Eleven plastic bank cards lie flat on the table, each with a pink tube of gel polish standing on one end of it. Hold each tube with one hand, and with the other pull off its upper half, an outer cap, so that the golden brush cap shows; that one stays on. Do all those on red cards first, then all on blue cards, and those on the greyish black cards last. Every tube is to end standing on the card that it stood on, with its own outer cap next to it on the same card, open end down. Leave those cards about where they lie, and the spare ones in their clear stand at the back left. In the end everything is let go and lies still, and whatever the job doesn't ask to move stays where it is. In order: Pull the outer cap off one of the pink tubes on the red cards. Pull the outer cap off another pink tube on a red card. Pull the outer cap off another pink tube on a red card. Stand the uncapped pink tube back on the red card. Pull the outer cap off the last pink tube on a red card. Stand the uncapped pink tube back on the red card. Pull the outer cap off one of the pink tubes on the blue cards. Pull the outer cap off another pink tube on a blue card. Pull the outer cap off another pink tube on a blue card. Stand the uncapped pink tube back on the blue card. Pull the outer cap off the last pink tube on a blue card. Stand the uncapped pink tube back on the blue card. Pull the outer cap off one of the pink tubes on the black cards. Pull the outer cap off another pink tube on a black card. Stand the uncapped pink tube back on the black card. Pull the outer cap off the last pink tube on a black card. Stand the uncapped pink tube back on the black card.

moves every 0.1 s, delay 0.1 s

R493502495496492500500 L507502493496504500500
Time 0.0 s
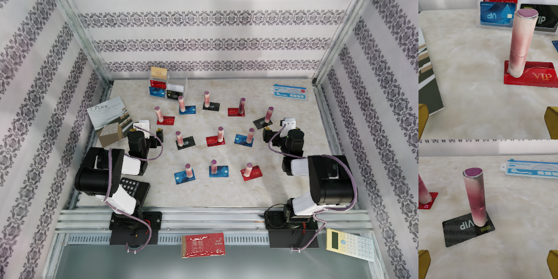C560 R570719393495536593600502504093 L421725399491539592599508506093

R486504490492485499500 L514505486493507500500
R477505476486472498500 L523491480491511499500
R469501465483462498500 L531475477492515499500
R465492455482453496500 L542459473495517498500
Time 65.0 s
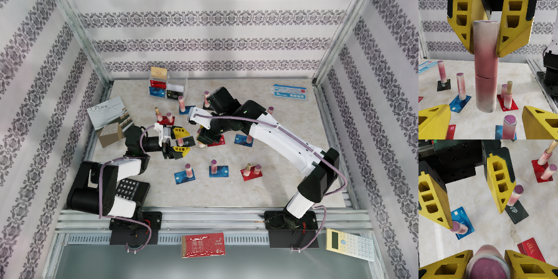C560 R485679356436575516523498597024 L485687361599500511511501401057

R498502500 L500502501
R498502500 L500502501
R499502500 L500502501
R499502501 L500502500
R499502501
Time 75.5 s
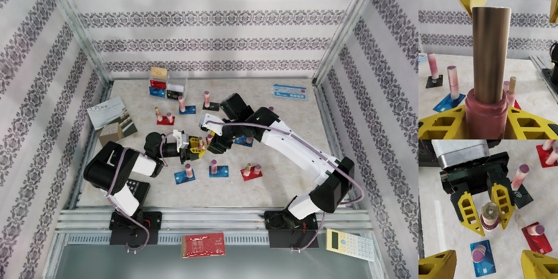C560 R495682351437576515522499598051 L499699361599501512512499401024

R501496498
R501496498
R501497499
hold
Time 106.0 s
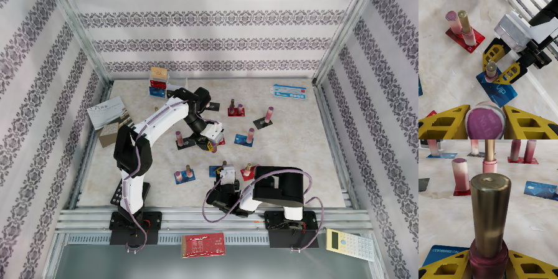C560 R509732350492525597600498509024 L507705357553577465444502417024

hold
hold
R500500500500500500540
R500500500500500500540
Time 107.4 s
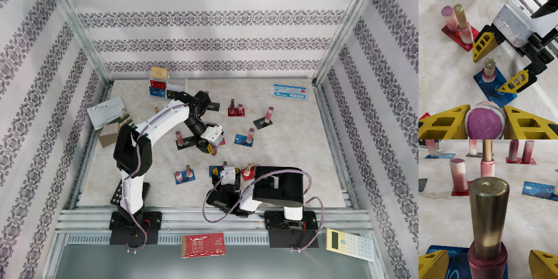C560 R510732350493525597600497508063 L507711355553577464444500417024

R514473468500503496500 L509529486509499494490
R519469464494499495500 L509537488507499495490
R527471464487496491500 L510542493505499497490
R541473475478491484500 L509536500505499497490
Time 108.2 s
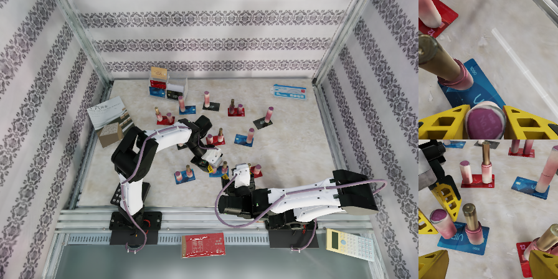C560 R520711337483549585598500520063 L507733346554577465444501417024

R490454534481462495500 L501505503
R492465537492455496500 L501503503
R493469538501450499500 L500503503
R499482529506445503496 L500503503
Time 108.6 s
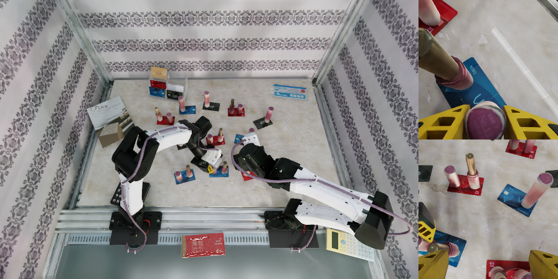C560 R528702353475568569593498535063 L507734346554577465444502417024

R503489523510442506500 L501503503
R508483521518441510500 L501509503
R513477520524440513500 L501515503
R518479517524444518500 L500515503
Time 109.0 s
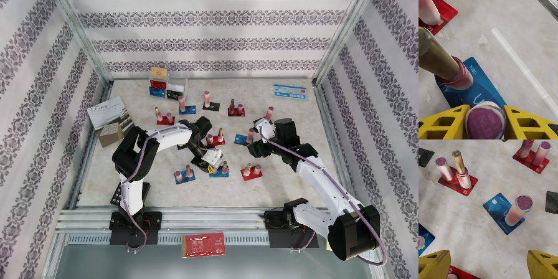C560 R541705366453568556576499565060 L507735347554577465444502417024

R521479518524448521500 L500511502
R516484519521457520500 L499507501
R511492520516465519500 L499505501
R488501516511477515500 L499505501
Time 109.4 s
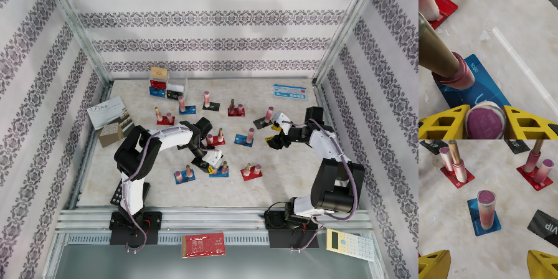C560 R556709376429557541548498587060 L507737347554577465444502417024

R470507516506488512500 L498505500
R466501506503493509500 L498504500
R469497502502495508500 L499503500
R483494500500497508500 L499503501
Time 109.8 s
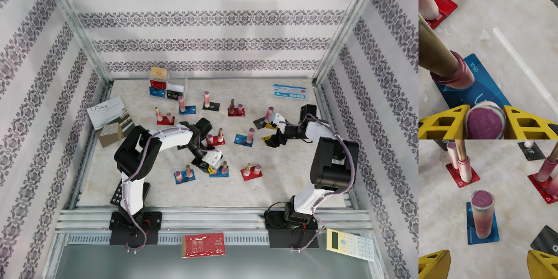C560 R552715380422554532536496593060 L507737347554577465444502417024

R489493498499498507500 L499503501
R491492497499498507500 L499503500
R491491497499498507500 L499502501
R491491496499498507500 L499502500
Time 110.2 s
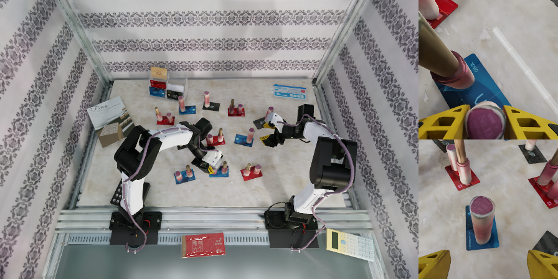C560 R550716381422553533536495593060 L507737347554577465444502417024

R491492496498498507500 L499502500
R492492496499498507500 L499502500
R493492496499498507500 L499502500
R494493497499498506500 L499502500
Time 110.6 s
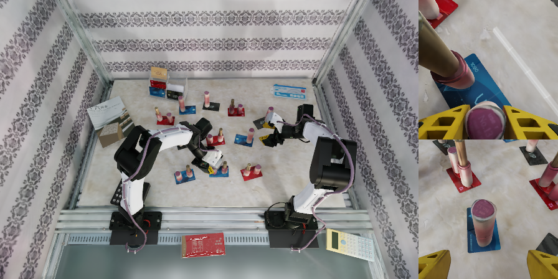C560 R549715381421552532536497593060 L507737347554577465444502417024

R496495497500499504500 L499502500
R498497498 L499502500
L499502500
L499502500
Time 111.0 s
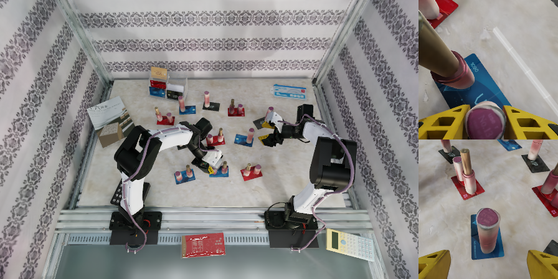C560 R548714380418548531535498594060 L507737347554577465444502417024

L499502500
L499502500
L499502500
L499502500
L499502500
R495505507501502499500 L499502500500500500529
R490510512501503498500 L499502500500500500529
R479515517502503498500 L499501500500500500524
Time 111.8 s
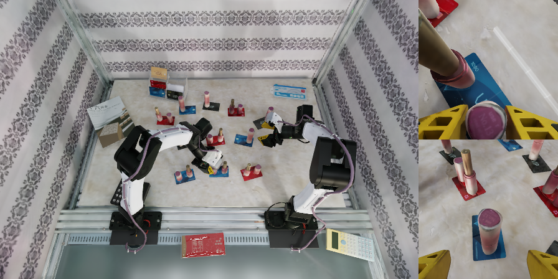C560 R547714380418548531535500594060 L506739347553577466444502417039

R474520522503503498500 L503494501
R479520517502502498500 L502477502500500496500
R487516512501502498500 L499464503499500496500
R497508510502503497500 L498444503497499495500
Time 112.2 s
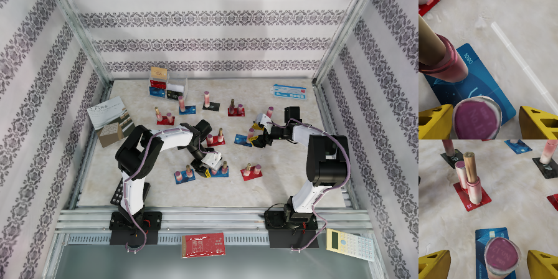C560 R538719381416547528533501595060 L505741347551579465444500417051

R502505510502503497500 L499425502496498493500
R503506509502503497500 L509412517495489482500
R504506508501502496500 L519406528493480473500
R504506507501502496500 L512415530489474466500
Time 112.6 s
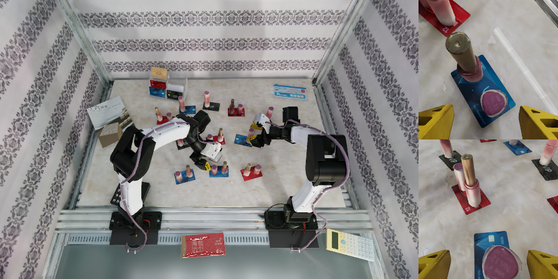C560 R537719382416546529533501594060 L506726351557575467449501414051

R504507507501502496500 L504423528487471462500
R503505506501502497460 L493425527490472459500
R502502506502501498460 L489422529494473457500
R501500505502501499460 L488418532500476457506
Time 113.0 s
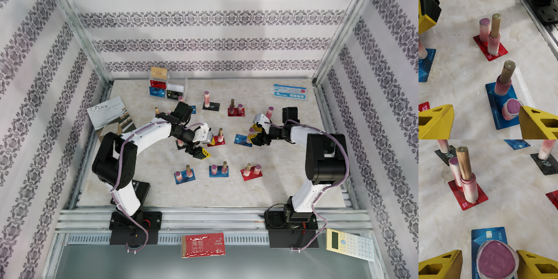C560 R537721383418548530535500594033 L504711362583554484482498402051

R501499503502500500477 L486416531505479459506
R500499503501500500478 L485418530510481462500
R500499502501500500478 L485421530513481465500
R500484501500500500478 L493436526513483468500
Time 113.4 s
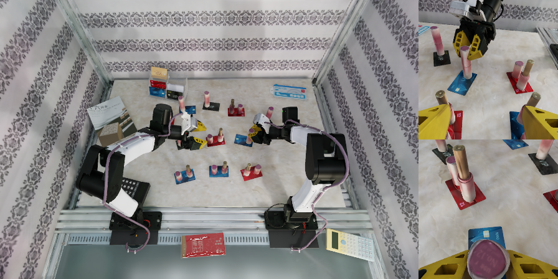C560 R538721384418548531535499594024 L499698373596526510511496401056

R500470500 L501447523512484470500
R495451495497499500490 L518464522512488479500
R489435488495498500490 L530479523510492487500
R469422480496493501490 L528486512508497493500
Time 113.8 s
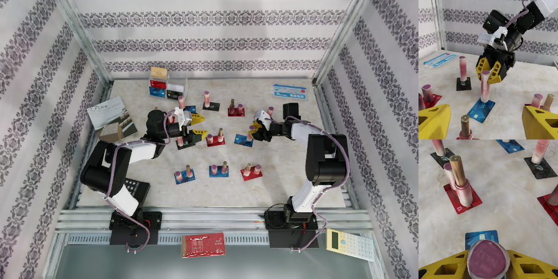C560 R537715385419549531535499594024 L500691381597506523524494403056

R454420474495489501490 L519485507507499496500
R444432472492487500490 L507480507508499496500
R443444474490487499490 L503478507508498496500
R453454477492490499490 L503478507508499496500
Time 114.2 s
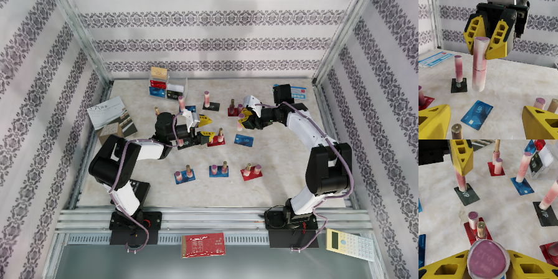C560 R521690383415548521522495597024 L506694381597506523523493403056

R462462482493491499490 L503478507508499496500
R476481487493495499490 L503478506508499496500
R485492491495496499490 L502478506508499496500
R494500492495498499490 L502481505507499497500
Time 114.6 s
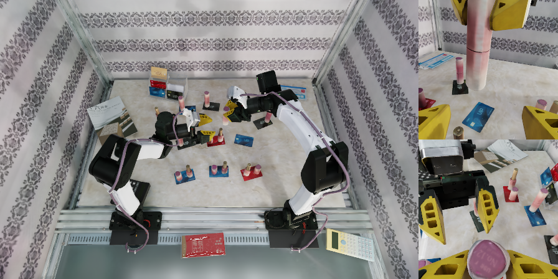C560 R508678380413548512511495599024 L506692382597504523523495403056

R498500494496499499490 L501487503505499498500
R500497495497500500490 L500492501503499498500
R500495494 L500496500
R500495494 L500497499
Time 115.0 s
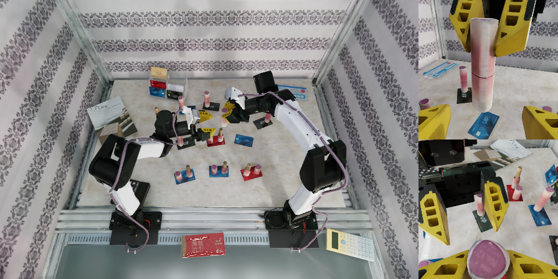C560 R507679379413549511510497599024 L507688383597500524524499403056

R500495494
R500495495
R500494495
R500494497
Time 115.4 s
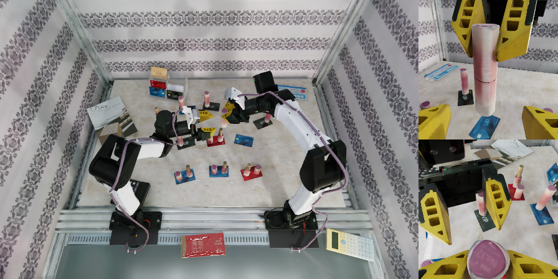C560 R507679379413549510510498599024 L507688383597500524524499403056

R500495497
R500496498
R500496498
R500496498
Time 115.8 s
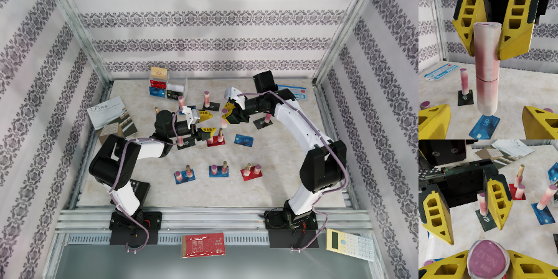C560 R507679378413549510511499599024 L507688383597500524524499403056

R500496498
R500496498
R500496498
R500496499
R500498499
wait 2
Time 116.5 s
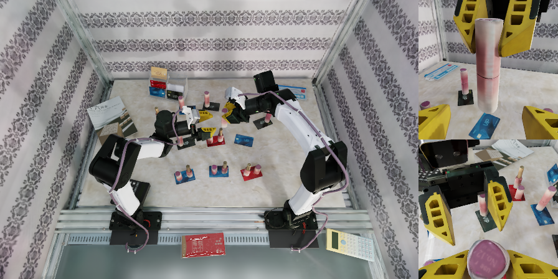C560 R507678378413549510510499599024 L507688383597500524524499403056

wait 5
L508501503
L517502505
L530506509
L540510515
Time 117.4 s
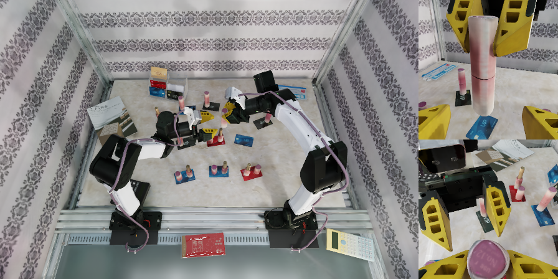C560 R507678378413549510510499599024 L510688382597500523523499403056

L534514518
L523515516
L510509514
L506505513
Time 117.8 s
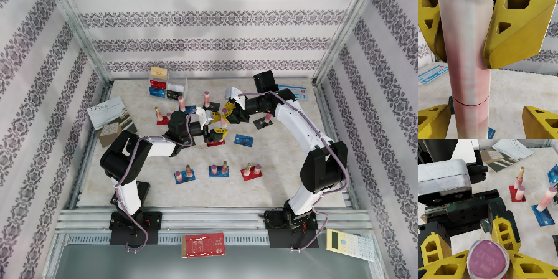C560 R507678378413549510510499599024 L519690383597501522523498403056

L505505511
L504506509
L504506509
L505507508
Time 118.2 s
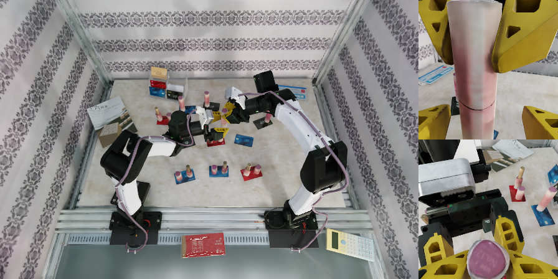C560 R507678378413549510510499599024 L519690384597500524524499403056

L504506507500500501460
L502503504501500500460
L501500501501500500462
L500499501501500500476
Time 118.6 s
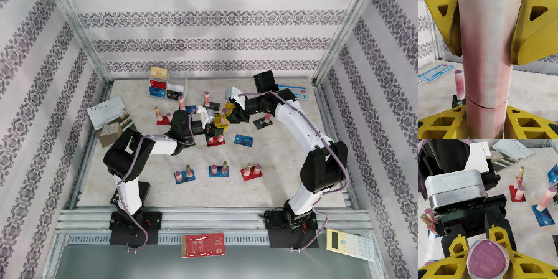C560 R507678378413549510510499599024 L520692386597501524524498403024

L500499501501500500477
L500499501501500500477
R499492500502499502490 L499508499498500502490
R498483499505498504490 L499517498494500504490
R497475498507498506490 L498525497492500505490
R496467497510497507490 L497534496489500507490
R495462497511496508490 L497537496488500507490
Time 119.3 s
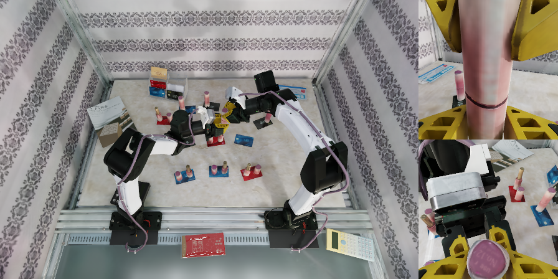C560 R507677378413548510510497599024 L520692386597501524524499403024

R494460496511496509490 L497538497487500507490
R495463496507496507490 L496532496489500506490
R495468493503496505490 L496528496490500506490
R494473497500496503490 L496523495491500505490
